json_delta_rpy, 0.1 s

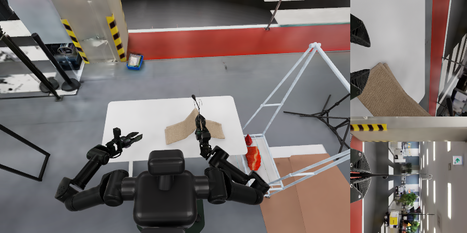R 489 -215 355, 99 6 8, 6 -100 0, 5. L 446 215 174, 64 -62 -45, -51 -78 35, 40. Camera -141 -40 1411, 51 -1 -86, -2 -100 0

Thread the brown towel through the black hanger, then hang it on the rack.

{"right": {"position": {"x": 0.1, "y": -0.7, "z": 12.3}, "grip": 0.00}, "left": {"position": {"x": -1.4, "y": 2.0, "z": 3.1}, "rotation": {"roll": -1.3, "pitch": -2.3, "yaw": -1.7}}}
